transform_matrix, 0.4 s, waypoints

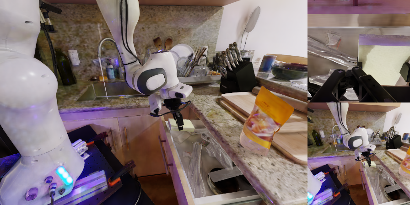R 468 -149 134, 22 -18 -96, 61 79 -1, 60. Camera 39 -424 513, 61 64 -46, 72 -69 -1
matrix: -0.764 0.608 0.217 0.468 0.582 0.794 -0.178 -0.149 -0.280 -0.010 -0.960 0.134; gripper: 0.060

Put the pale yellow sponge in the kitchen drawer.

matrix: -0.763 0.593 0.257 0.486 0.561 0.805 -0.194 -0.167 -0.322 -0.004 -0.947 0.070; gripper: 0.021
